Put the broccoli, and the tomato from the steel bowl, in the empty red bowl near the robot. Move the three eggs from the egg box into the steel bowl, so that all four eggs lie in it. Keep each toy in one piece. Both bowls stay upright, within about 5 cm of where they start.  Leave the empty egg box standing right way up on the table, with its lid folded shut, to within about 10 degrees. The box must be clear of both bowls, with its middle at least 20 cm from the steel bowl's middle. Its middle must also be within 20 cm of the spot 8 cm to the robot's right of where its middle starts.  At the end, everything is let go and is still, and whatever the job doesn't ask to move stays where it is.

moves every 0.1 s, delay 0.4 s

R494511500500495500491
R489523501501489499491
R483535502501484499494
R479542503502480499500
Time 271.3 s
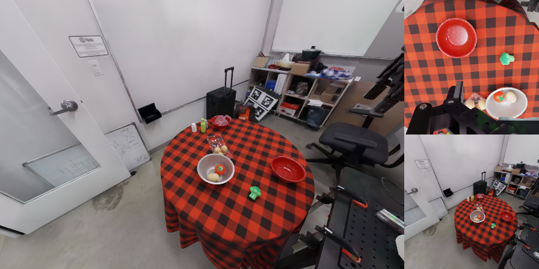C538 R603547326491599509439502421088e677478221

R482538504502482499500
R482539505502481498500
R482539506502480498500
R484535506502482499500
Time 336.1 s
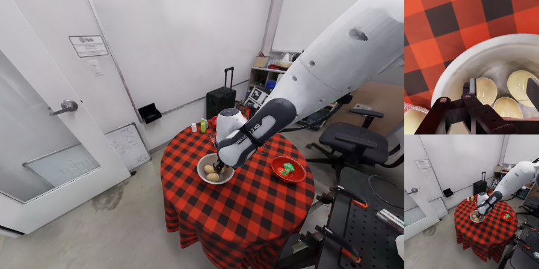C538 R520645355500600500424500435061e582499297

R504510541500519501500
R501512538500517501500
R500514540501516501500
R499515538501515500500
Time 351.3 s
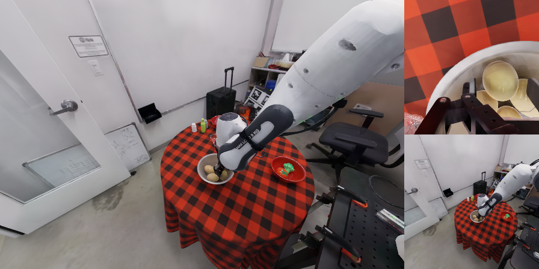C538 R521651352501600499425500434061e581501298

R515477540511508507500
R514492534511508507500
R512504536513509509500
R510508539514510510500
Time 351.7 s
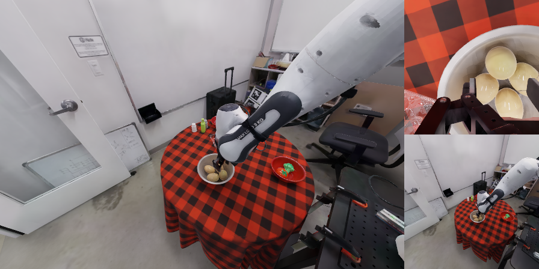C538 R521639358499600503424501436061e583496297

R507509535513509509500
R508511540514509510500
R507512544515510511500
R506512539513509510500
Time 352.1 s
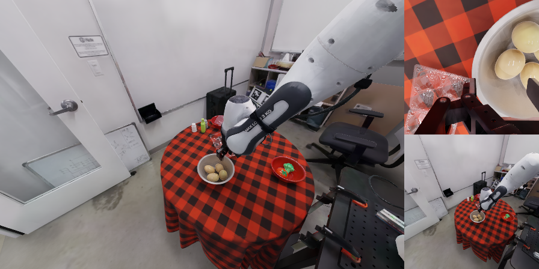C538 R525636368494599513419503442061e586493297

R507513539513509509500
R505512537512509508500
R504510536512508508500
R502510533511507507500
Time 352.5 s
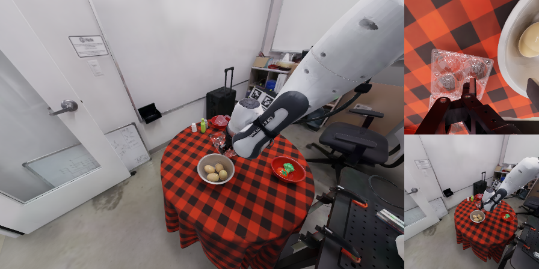C538 R528636379488596527413503450061e585496298

R499509525508505506500
R498508522507504505500
R498508521507503505500
R499507521507503504500
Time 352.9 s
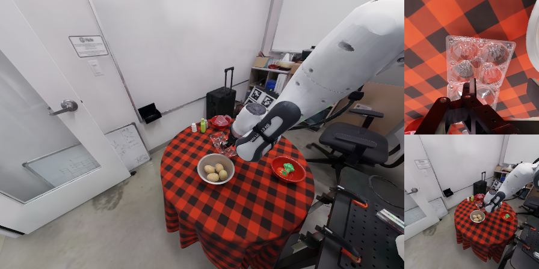C538 R531638389484591539409502459061e583500301

R500508520507503504500
R500508520506503504500
R499508519506503504500
R499508519506503504500
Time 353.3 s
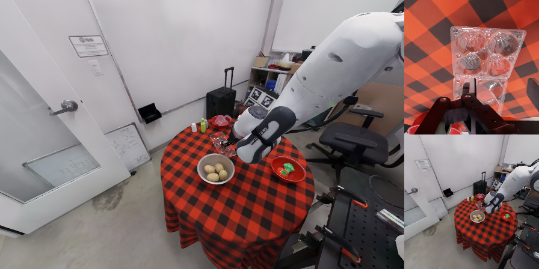C538 R532638393482588544408500462061e582503302

R499508517505503503500
R499508514504502502500
R499507511504501502500
R498506510504501502500
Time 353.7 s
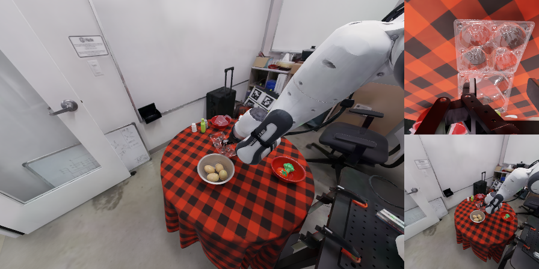C538 R532638396482586547407500464061e581505302

R498506509503501502500
R498506508503501502500
R498506507
R499505505
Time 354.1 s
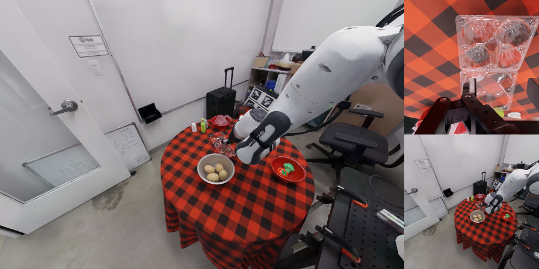C538 R533639397482586548406499465061e581506303

R499503503
hold
hold
R500498499
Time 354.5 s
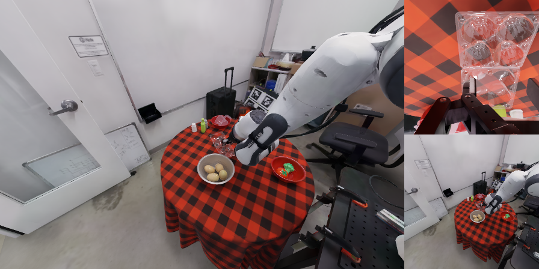C538 R532640399481584550406499467061e580508303

R500498498
R500499498
R500498498
R500498498
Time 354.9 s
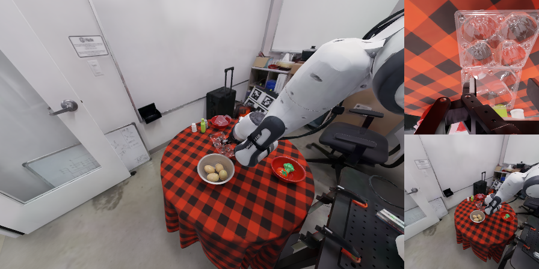C538 R532640400481584551406499467061e579509304

R500498498
R501498498
R501498498
R501498499
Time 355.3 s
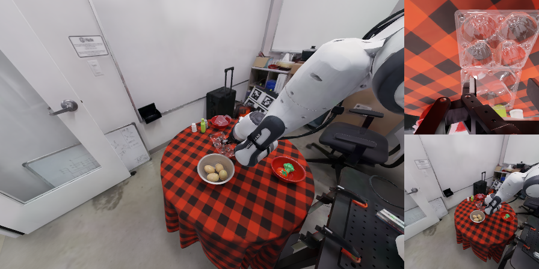C538 R532641400481584551406499466061e580509304

R501498499
R502499498
R502500498
R502501497
R502501498
R501500498
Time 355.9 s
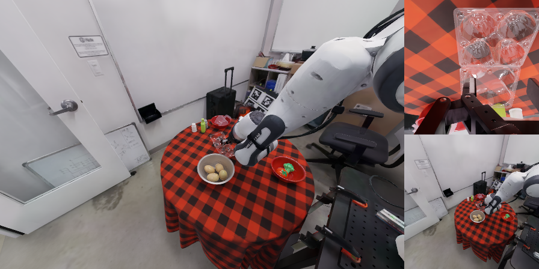C538 R532640400480584551406499466061e580509304

hold
hold
hold
hold
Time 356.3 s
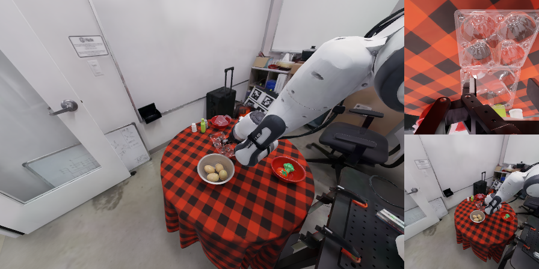C538 R532640399480584551406499466061e580509304

R500509500499500499473
R500516500499500498473
R500524500499499498477
R500528501499499498486
R499529503
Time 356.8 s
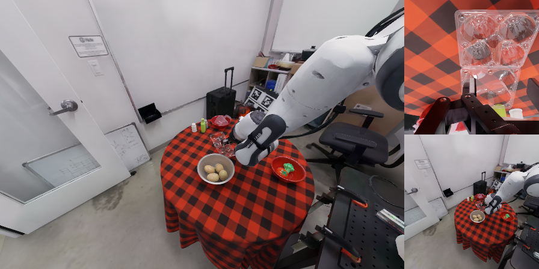C538 R532640399480584551406499466058e580509304

R497527506
R496521508
R495519509501500500500
R495517509
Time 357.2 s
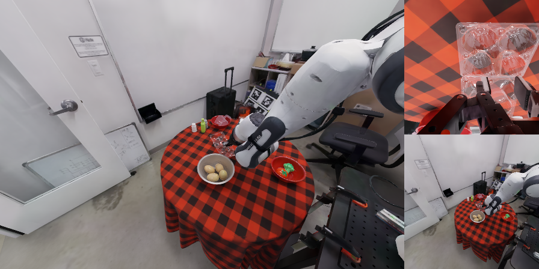C538 R533644397482585549406500466034e579510304

R495517509
R495518509500500500500
R495518508
R495515508
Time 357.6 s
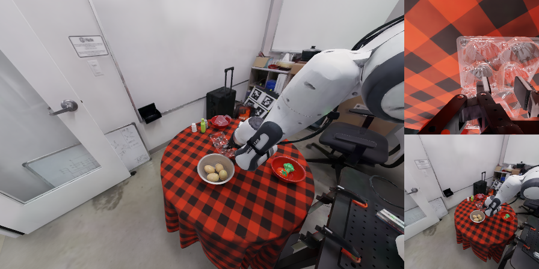C538 R534648397483586548406500465034e579513305

R495512508
R496510507
R496509507
R497508506
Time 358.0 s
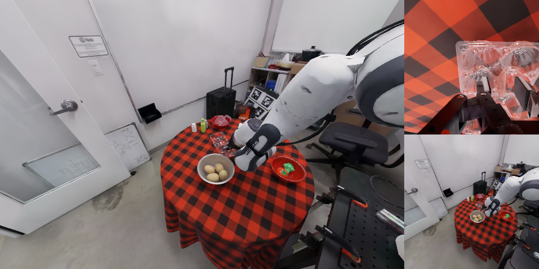C538 R534651397483586548406500465034e578515306

R498507504
R498504502
R499501501
hold
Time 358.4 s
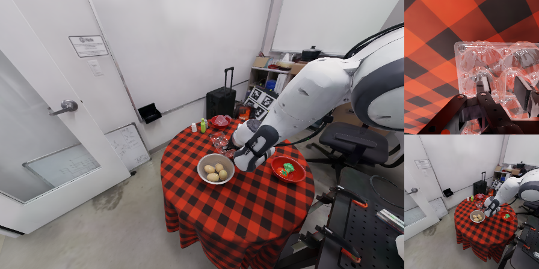C538 R533652398483586548406500465034e578517306

R500498499
R501498499
R501498499
R501498499
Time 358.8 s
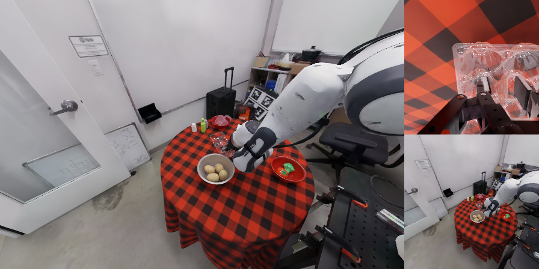C538 R532654399483586548406501465034e578519307

R501498499
R501498499
R501498499
R501498499
R501498499500500500466
R501498499500500500466
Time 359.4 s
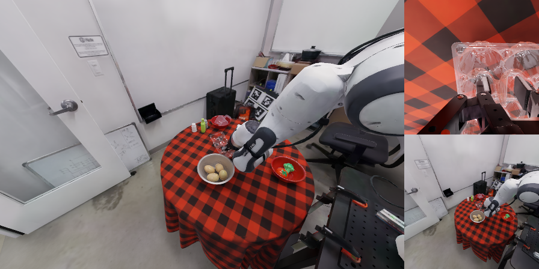C538 R532654399483586548406500465034e578519307

R501498499500500500470
R501498499500500500480
R501499499500500500484
R502499499500500500484
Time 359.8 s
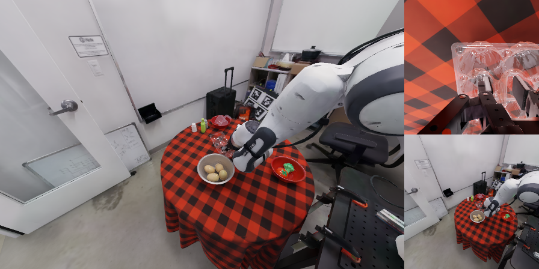C538 R532654399482586548406500465021e578519307

R502499499500500500484
hold
hold
hold
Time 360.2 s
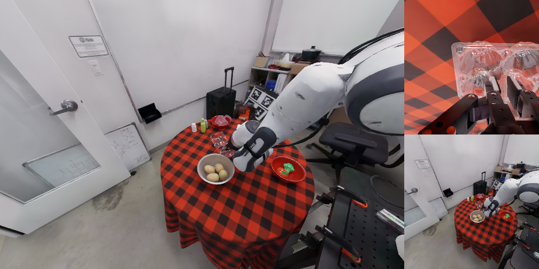C538 R532654399482586548406500465016e578519307

hold
R504493505497500499490
R509485511494500498490
R519483508488504497490
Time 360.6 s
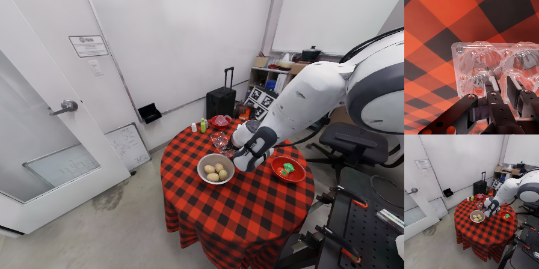C538 R533654399483586548406500465016e578518307

R526482502482508497490
R530484494479511497490
R530487488478512497490
R530490484477513497490
R530492482477514498490
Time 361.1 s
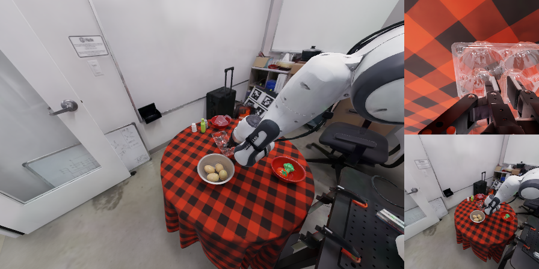C538 R538650402486590541405500470016e582513309

R529493482477515498490
R528493483477515499490
R526493484477516499490
R524492486477516499490
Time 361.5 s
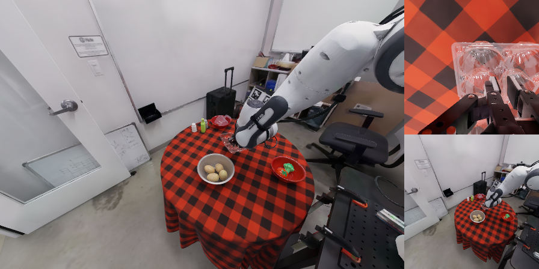C538 R547647400494597524402499480016e589506312

R519494489479514500490
R515495491480513500490
R506500494479509501490
R498505495476506503490
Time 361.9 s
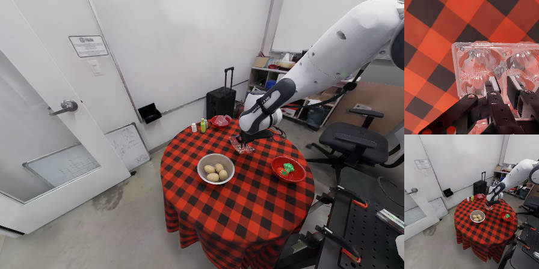C538 R560644394500600500400500497016e595501315

R490511500475504504490
R487518504474502505490
R485524508474501505490
R484528511474500505490
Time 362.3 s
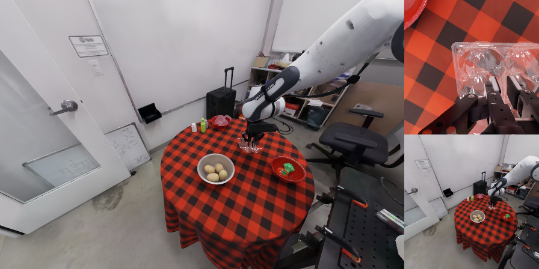C538 R567642391502598481400503506016e600501318

R483526512480500505490
R482523512487500505490
R482519509492500505490
R481513506495500504490
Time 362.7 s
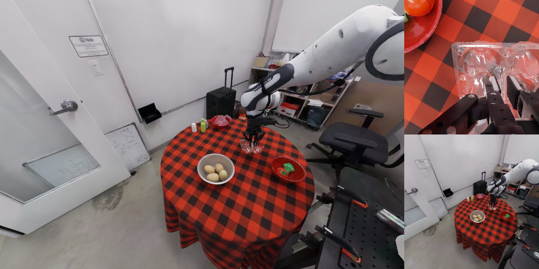C538 R569642389500589453400504508016e604512327

R481509504496500504490
R483508503497500504490
R484507500505501503490
R487507499513501502490
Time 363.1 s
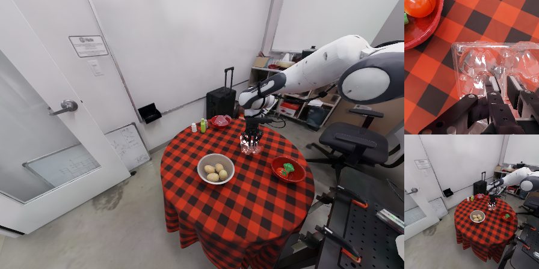C538 R569646391499583444400504508016e606525332

R491503497521500501490
R494495492524499499490
R499488488526499499490
R505486486527499498490
